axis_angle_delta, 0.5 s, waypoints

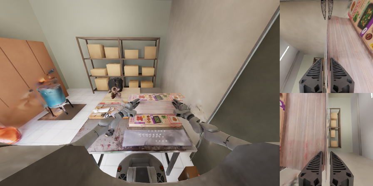R 453 -350 251, 99 16 -1, 1 0 100, 33. L 458 24 251, 80 -60 4, 3 -2 -100, 33. Base. Camera -237 23 718, 88 -1 -47, -1 -100 1

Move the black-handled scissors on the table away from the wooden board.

right position: -3.9 1.0 -0.1; rotation: 0.90 0.36 -0.24 2.5; gripper: 3.8
left position: -4.1 0.5 0.1; rotation: 0.28 0.87 0.40 1.5; gripper: 3.5
